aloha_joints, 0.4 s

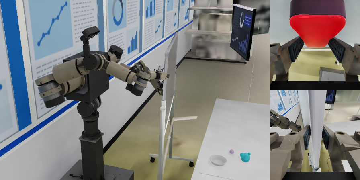R joints 21 100 79 43 92 78 -108, 532 -12 506, 12 96 -27, 99 -13 -2, 21. L joints 27 69 126 120 144 128 -57, 446 376 211, 60 8 -80, 14 -99 0, 50. Camera 935 -1682 1036, -32 88 -34, 94 34 0
[0.468, 1.198, 2.199, 2.087, 2.519, 2.233, -0.990, 0.66, 0.373, 1.740, 1.384, 0.752, 1.610, 1.364, -1.877, 0.28]

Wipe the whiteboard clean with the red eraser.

[0.451, 1.255, 2.250, 2.053, 2.552, 2.230, -1.023, 0.60, 0.373, 1.740, 1.384, 0.752, 1.610, 1.364, -1.877, 0.20]
